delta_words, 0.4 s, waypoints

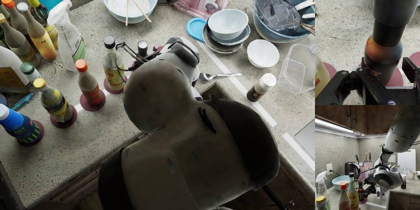R 11 802 500, -39 54 75, 88 -2 47, 59. Camera 853, 7 92 38, 100 -7 0

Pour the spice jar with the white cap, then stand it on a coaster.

R right 10 up 38 near 38 cw 1 open 10
